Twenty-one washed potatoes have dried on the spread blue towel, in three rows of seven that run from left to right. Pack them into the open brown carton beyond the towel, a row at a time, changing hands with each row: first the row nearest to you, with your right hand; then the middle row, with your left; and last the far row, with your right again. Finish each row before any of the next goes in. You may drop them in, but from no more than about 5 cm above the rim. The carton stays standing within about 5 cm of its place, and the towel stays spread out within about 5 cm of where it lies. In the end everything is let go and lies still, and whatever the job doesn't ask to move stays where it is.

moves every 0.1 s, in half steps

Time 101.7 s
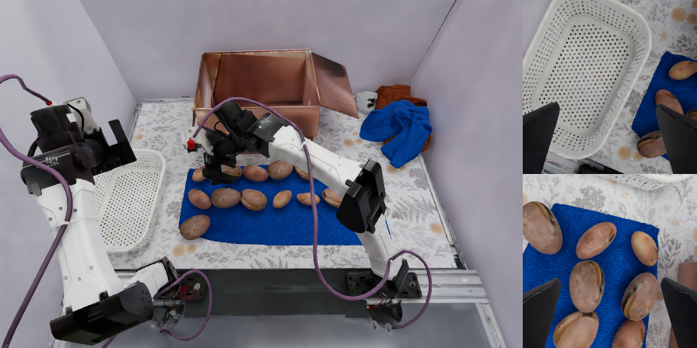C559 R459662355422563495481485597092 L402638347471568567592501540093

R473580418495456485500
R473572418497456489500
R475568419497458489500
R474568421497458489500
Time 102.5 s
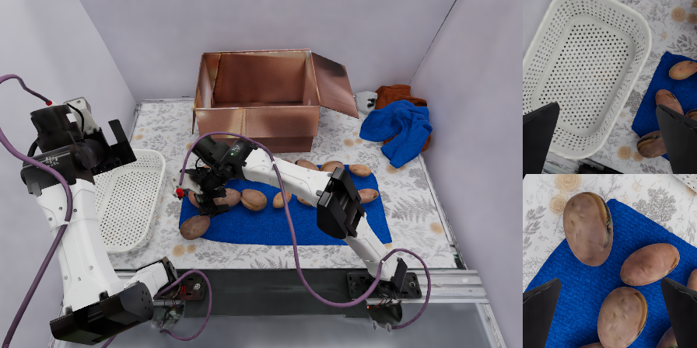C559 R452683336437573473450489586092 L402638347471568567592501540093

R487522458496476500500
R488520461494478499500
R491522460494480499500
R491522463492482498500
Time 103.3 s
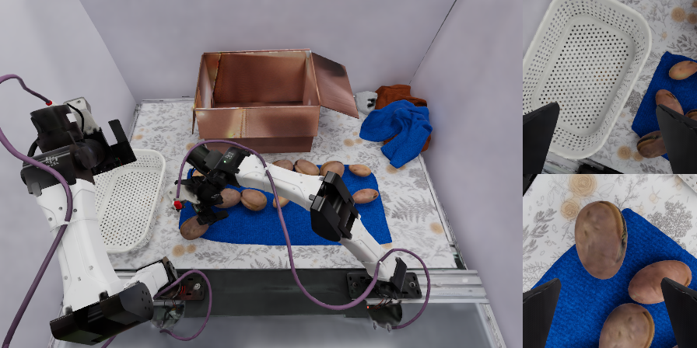C559 R449687331441574468442488581092 L402638347471568567592501540093

R495516472491486499500
R496514475491488499500
R497506477491490499500
R497504477491490499500
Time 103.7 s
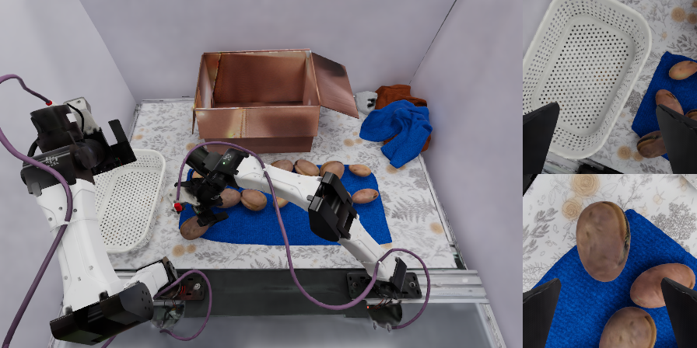C559 R449688331442574467441489580092 L402638347471568567592501540093

R497504477491490499500
R499506478493492500500
R501506482494494499500
R502504489
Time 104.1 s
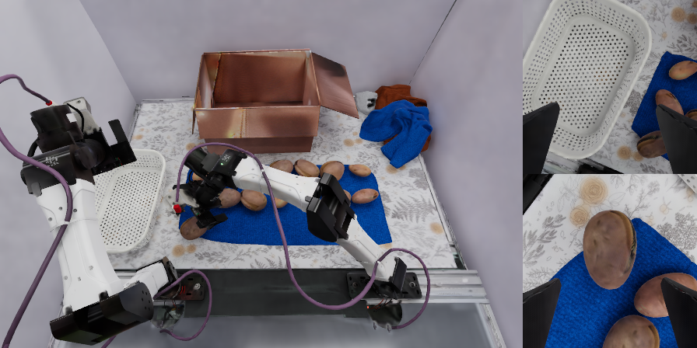C559 R448688328442573463438491578092 L402638347471568567592501540093

R502504497
hold
R500500504
R500496504
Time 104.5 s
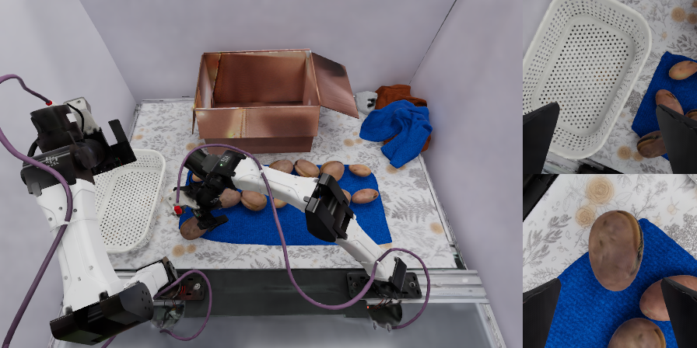C559 R449689327444573461437493577092 L402638347471568567592501540093

R499494506
R499494506
R499494506
R498494503
R498496503
R499496502
R499496502
R499496502
hold
R501496503
R499496502
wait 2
R489522498
R478546494
R472568493
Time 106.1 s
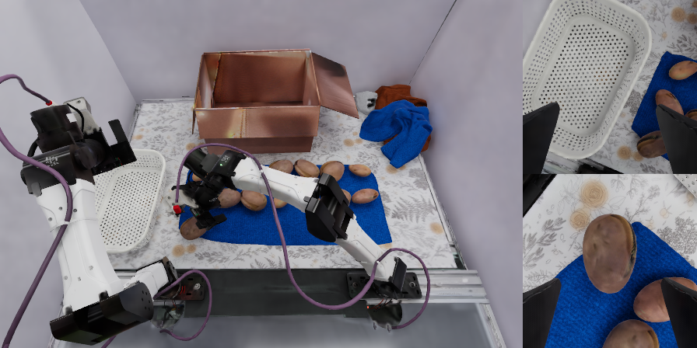C559 R447688328441572463437489577092 L402638347471568567592501540093

R471592486
R479608481498502492500
R485608482497502489500
R489590487498504492500
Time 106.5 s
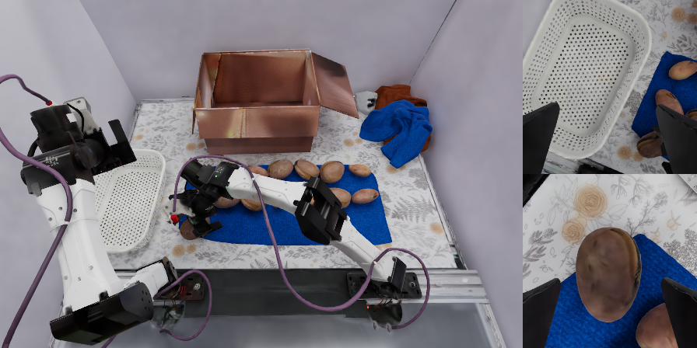C559 R443698325442571462436489576092 L402638347471568567592501540093

R490572494500504493500
R496558495500504493500
R502548497498504492500
R505542496498504492500
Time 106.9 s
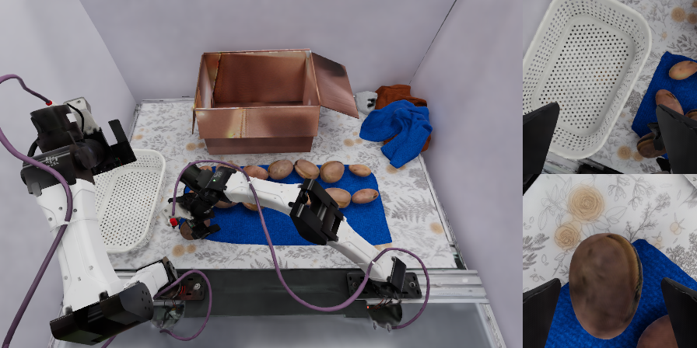C559 R441702325441571462437489577092 L402638347471568567592501540093

R506538497498504492500
R507538495498502492500
R509538496498502492500
R510536494498502492500
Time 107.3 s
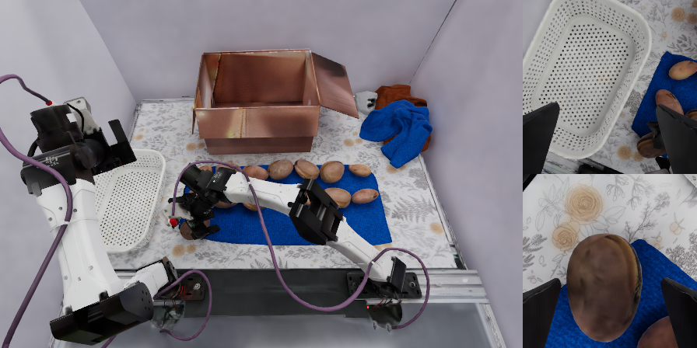C559 R441703325441571462437489577092 L402638347471568567592501540093

R510530494498502492500
R505518496499502495460
R500504500501500498460
R499496502502500501460
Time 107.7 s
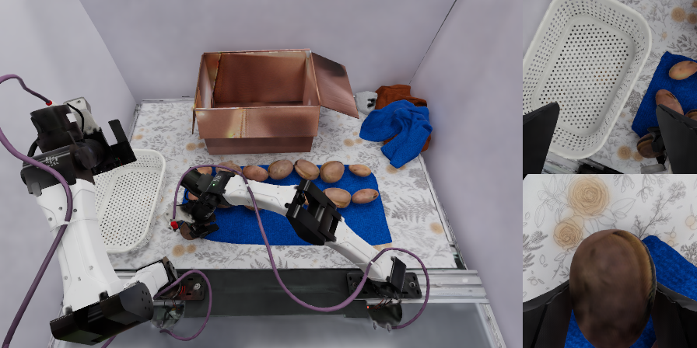C559 R442707325443573462438492578063 L402638347471568567592501540093

R500494500500500500460
R500494500500500500460
R500494500500500500460
R502470504501504503490
R503448506500508504490
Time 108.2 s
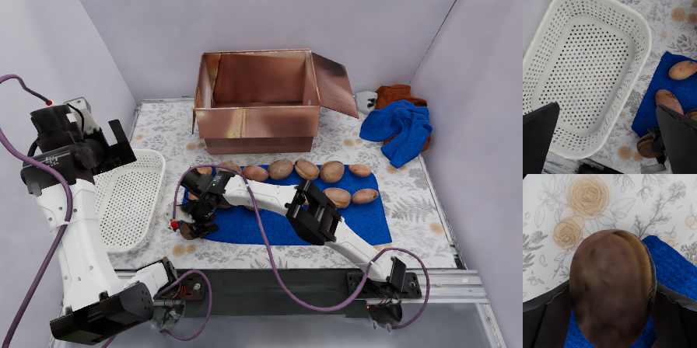C559 R442707325443573462438492578063 L402638347471568567592501540093

R509410521498518508490
R515374534497526512490
R524338555499532518490
R513342554503526523490
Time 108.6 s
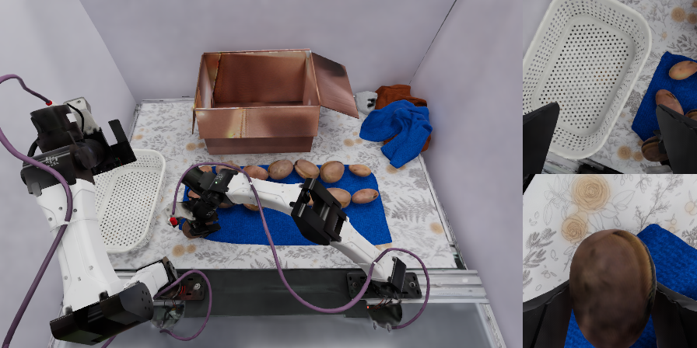C559 R445702326442574466445496584063 L402638347471568567592501540093

R503362550505518524490
R512364560505522524490
R525366570503526523490
R536344590503534527490
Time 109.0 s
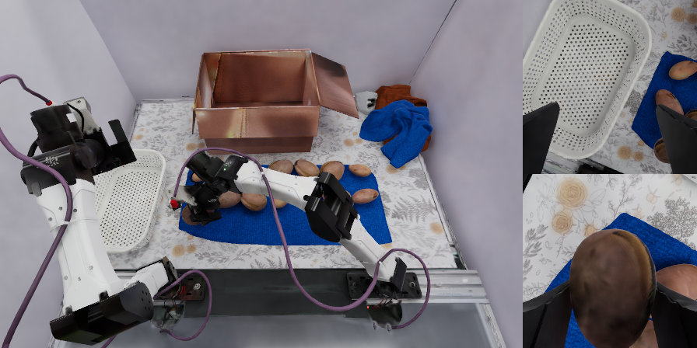C559 R447691332436571472454494589063 L402638347471568567592501540093

R528350580505528528490
R515368559507518527490
R517370558507518527490
R526366570507524527490
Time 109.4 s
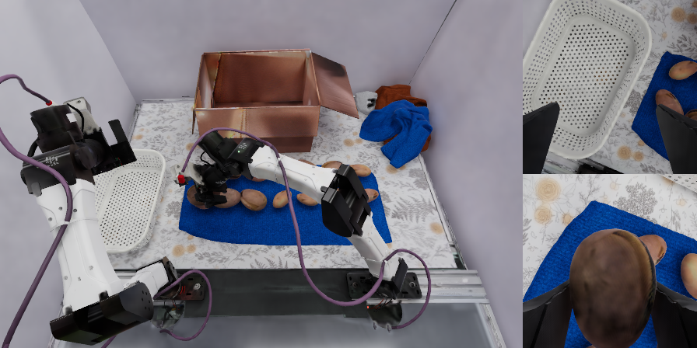C559 R452681342430568479465492593063 L402638347471568567592501540093

R540346592509530533490
R536350585512526532490
R526368563514518529490
R524368562514518529490
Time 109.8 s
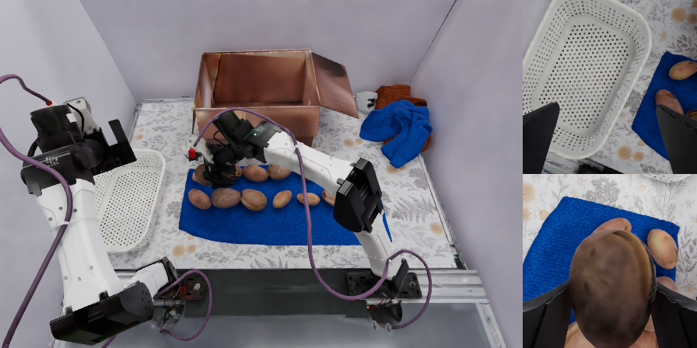C559 R458671353424564489478490597063 L402638347471568567592501540093

R533366572513524530490
R546348596512532535490
R543348587515528534490
R527360566518518533490
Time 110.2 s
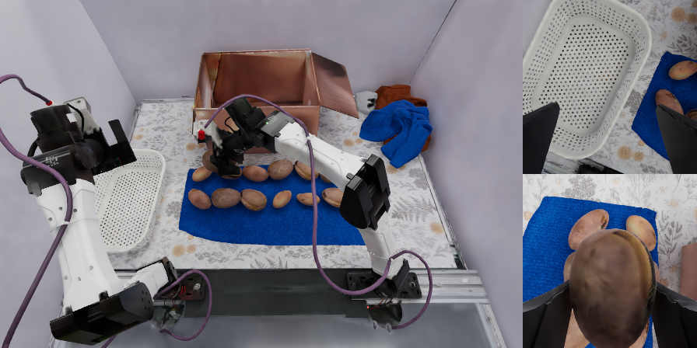C559 R463666361422562497489492599063 L402638347471568567592501540093

R528352564520518534490
R535344575520524537490
R529350565520520534490
R524354558522516534490
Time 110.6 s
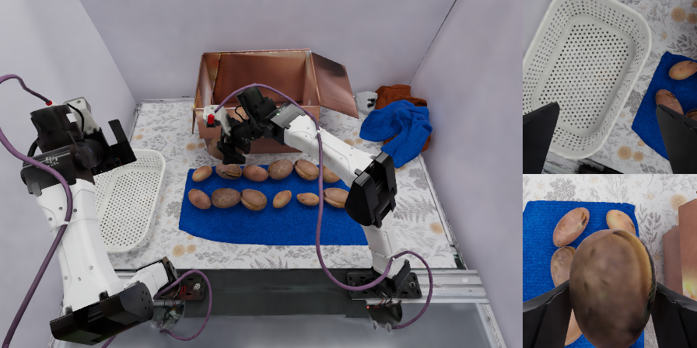C559 R469661370419559505501493600063 L402638347471568567592501540093

R534338570526520536490
R521350549525514533490
R517360539524510530490
R535344564527518534490
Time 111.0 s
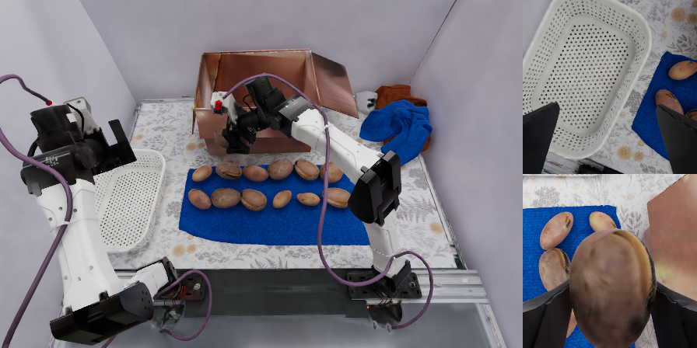C559 R472656375418556511508493599063 L402638347471568567592501540093

R527352553526516531490
R522358545527514529490
R530354552529516530490
R523362536527512529490
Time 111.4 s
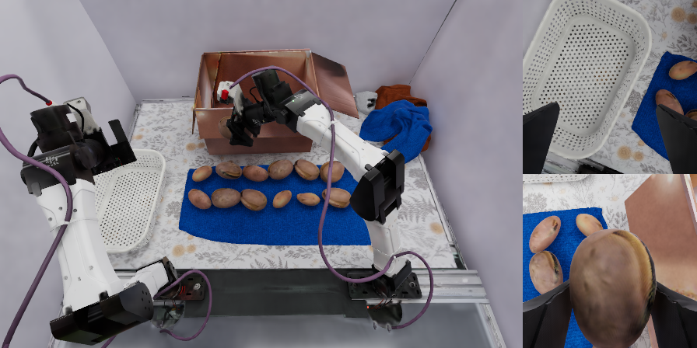C559 R475653380417554516514493599063 L402638347471568567592501540093

R534352554528516532490
R530354547529514530490
R523358536530510529490
R530352545531514530490
